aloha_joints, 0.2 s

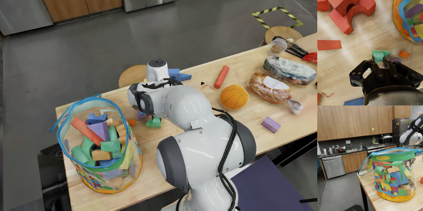R joints -19 2 2 -133 3 127 17, 453 -126 53, -14 10 -99, 59 81 0, 31. Camera 3 147 1031, 44 -28 -85, -54 -84 0
[-0.336, 0.031, 0.040, -2.322, 0.054, 2.217, 0.297, 0.37]

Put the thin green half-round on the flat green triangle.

[-0.336, 0.031, 0.040, -2.322, 0.054, 2.217, 0.297, 0.67]
